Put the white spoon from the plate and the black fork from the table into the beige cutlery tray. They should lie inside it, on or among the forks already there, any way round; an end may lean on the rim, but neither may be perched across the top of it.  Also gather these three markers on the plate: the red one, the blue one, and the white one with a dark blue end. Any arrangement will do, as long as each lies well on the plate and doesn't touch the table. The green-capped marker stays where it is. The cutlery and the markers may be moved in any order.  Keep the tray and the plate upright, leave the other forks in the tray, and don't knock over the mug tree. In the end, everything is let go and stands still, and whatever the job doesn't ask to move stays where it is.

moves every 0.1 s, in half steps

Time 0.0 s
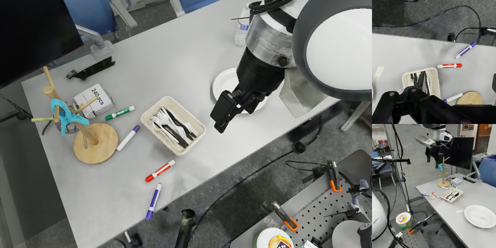C562 R523610307482597482426474438089e627527244

R507520521501510497495
R516542541500518496495
R521556557502524495500
R527568571504530494494
R527572576503532492494
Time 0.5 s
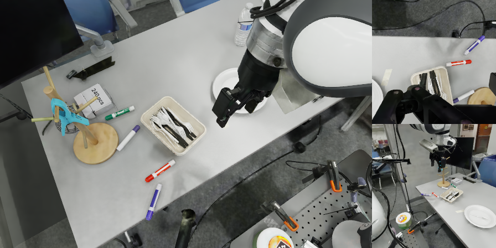C562 R526617314482597483419476447080e625527247

R529572577505534491495
R522554560504526494500
R522554560504526494494
R523554562504528494494
R527562571505530491494
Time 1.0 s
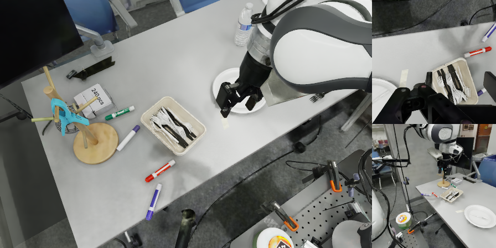C562 R530628324483598486410479461071e621527252

R521552558506524493500
R522556560506524493494
R522558565506528493494
R527564571505532491495
R523552558504524494500
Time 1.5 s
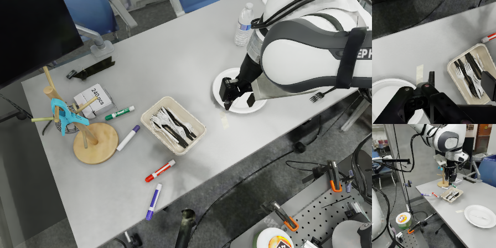C562 R534638335485598489404483476065e616527258

R524554559503526492494
R524556564503528492494
R526562574505530491500
R519550562504524494500
R518552566504524494494
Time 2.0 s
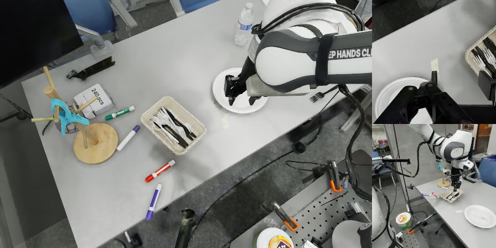C562 R538649344488599492401487491058e612529266

R516554572504526494494
R519560579505530491500
R516548565504524494500
R516552567503526492495
R516556572503528492495
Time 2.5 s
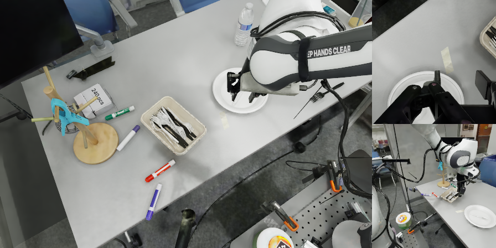C562 R542659354490599494401491506049e607532274

R520562581503530492500
R516550567504524494500
R517554569504524494494
R517556573504526494494
R519562579503530492495
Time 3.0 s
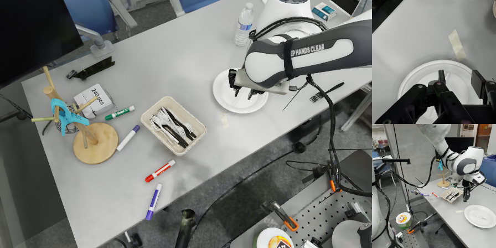C562 R546669364493600496403494522041e603536283

R516550567504524494500
R517556569503524492494
R517558573503526492494
R518558575505528491494
R515552570506524493500
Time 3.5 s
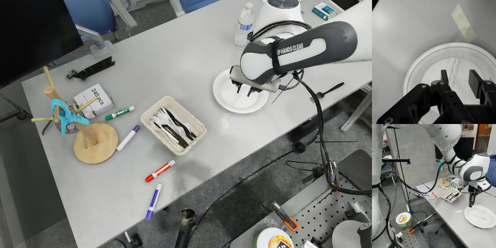C562 R550679374497600497407498537035e598542292

R514548562504522494495
R510540552504518494495
R508532547505516496500
R506526543505514496500
R505522537505512496500
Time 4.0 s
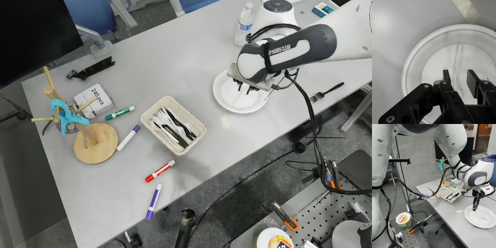C562 R552685381499600498411500546029e595547298

R506518533503510497500
R505516531503508497500
R504516529503508497500
R503516527503508497500
R504514524503506497500
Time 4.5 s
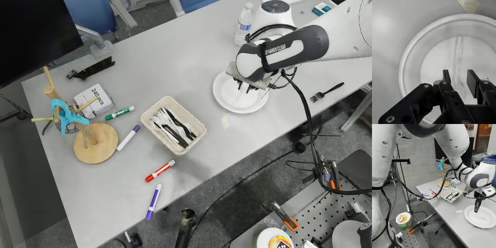C562 R553688384500600498414501550029e594550301

R503510521503504497500
R501506517
R499502513
R501500513
R500500511
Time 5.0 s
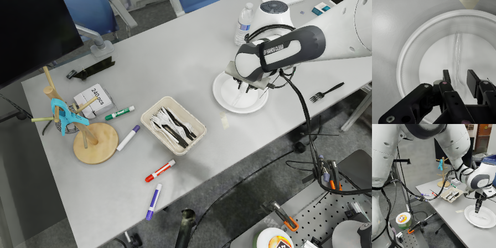C562 R553689386500600499414501551029e593551302

R501500508
R501500506
hold
hold
hold
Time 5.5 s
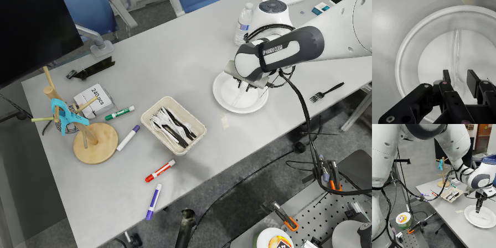C562 R553689387501600500414501552029e592552302

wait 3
R495520502
R489540505500498500500
R485556506
R484566507
R485564506
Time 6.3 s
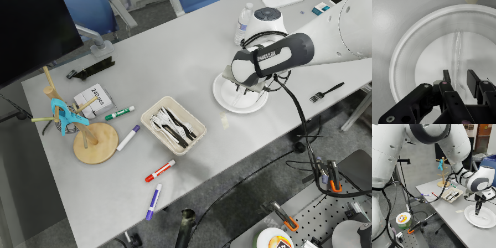C562 R552696387502600500414502551029e590555305

R487556506501498502500
R489542505
R489530505
R490520502500500504492
R489514500500500504492
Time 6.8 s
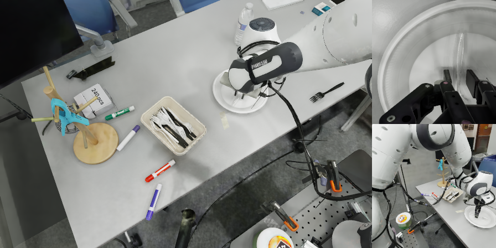C562 R552703388503600500414503550024e588560308

R490510498500500504489
R492508497500500504495
R492506497
R494506496
R493504494
R493504494
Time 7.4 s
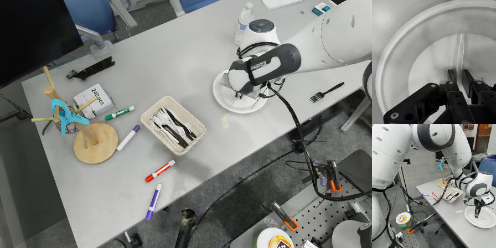C562 R552704388503600500413502550016e588561308

R495504493498500505483
R495504493498500505483
R495504493498500505486
R498504495498500505493
R499504494497500503493
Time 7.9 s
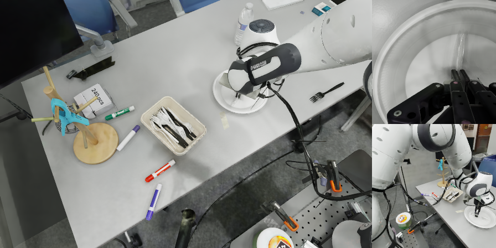C562 R551704388502600500414501550007e588561308

R501504493499500503493
R501504493
R501504493
R501504493
R501504493
R501484493
R501464493
R501426493
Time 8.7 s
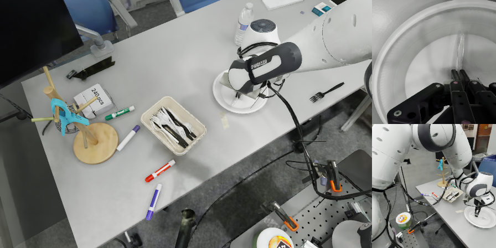C562 R551704388500600500414500551007e589560308

R501390493
R505398491
R509418485
R514448483
R516470482496498495493
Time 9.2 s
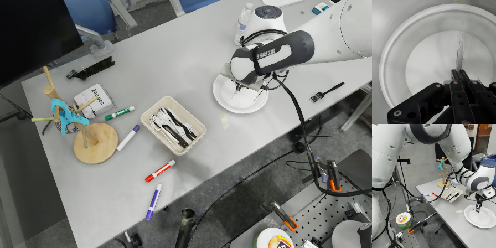C562 R550693389499600501414498551007e591555304

R515478485496498495493
R511480491
R507482495
R504486498
R502494499
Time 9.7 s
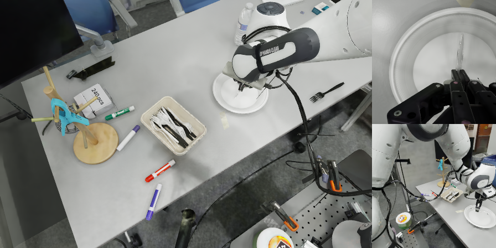C562 R551691387500600499413500550007e592553303

hold
R501504502
R501504502
R500504504
R500504504
R500502504
R500502504
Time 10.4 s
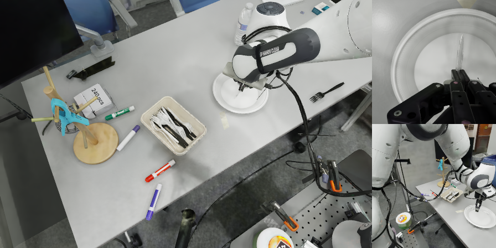C562 R551690387501600499413501550007e592552302

R500502504
R498502505
R475488489500490500493
R455474476500478500493
R445468470500474500493
R431460458498466501493
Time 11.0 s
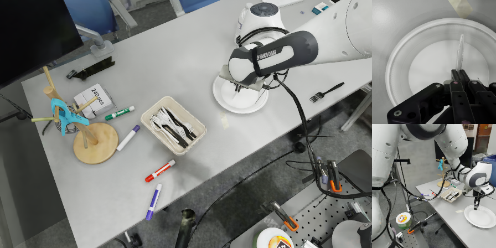C562 R546689384501600500409501542007e591552301

R426458452498462501493
R436460454498464501493
R433468451498460501493
R432474449498456501493
R444480457498462501493
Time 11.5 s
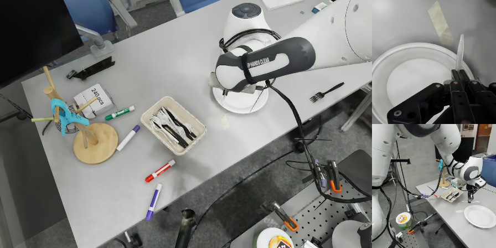C562 R533684376501600501402501519007e589550297

R440486454498462501493
R435488452498458501493
R442490458498464501493
R434490455498462501493
R428490455497458499493
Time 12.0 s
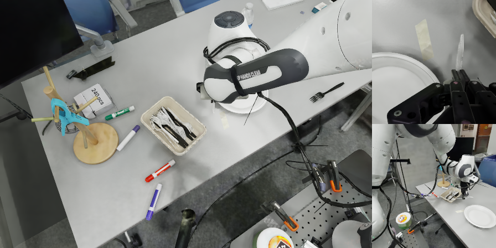C562 R522683367501600501400501495007e586549294

R437490462497462499493
R430492461497460499493
R426496461498458501493
R433500468498464501493
R427504464498462501493
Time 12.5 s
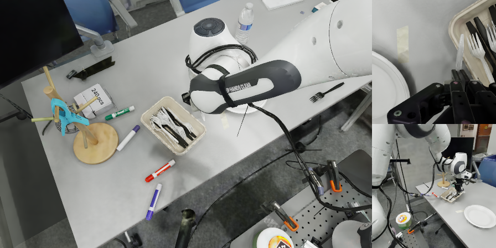C562 R511681359500600501404501474007e584549292

R422506462498458501493
R429506468497464499493
R424508466497460499493
R418508464497458499493
R429508472498464501493
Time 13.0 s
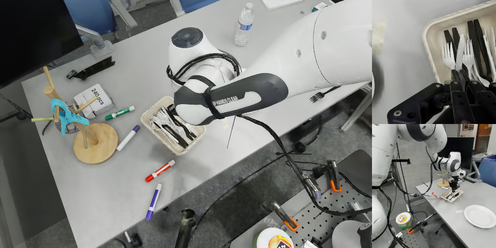C562 R498681350501600501414501449007e580552292

R429512472498460501493
R431516472498454501493
R431534472498462501493
R433548473498472501493
R446546482497484499493
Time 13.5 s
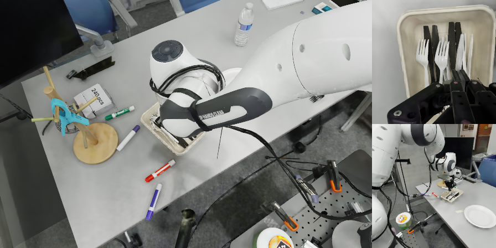C562 R488685343501600501427501432007e575556292

R460550494498490501493
R473548503
R480546509
R481542511
R480538513
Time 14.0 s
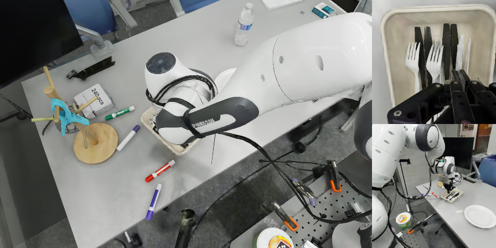C562 R487693341503600500429502430007e571561294

R480530513
R480528513
R480526513
R481526513
R481526511
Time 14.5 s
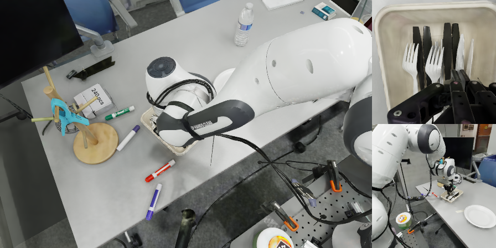C562 R486696342502600500429501430007e570563295

R481520511
R481516511502498505517
R481510511502498505517
R481508511502498505516
R481506511502498505507
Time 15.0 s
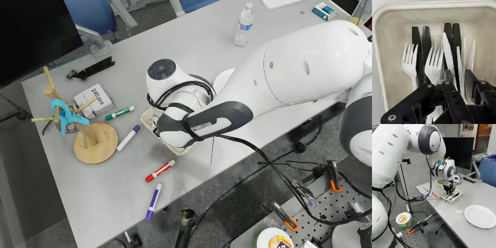C562 R486698342502600500429501430024e570564295

R481506511
R484508509
R490506507
R495504504
hold
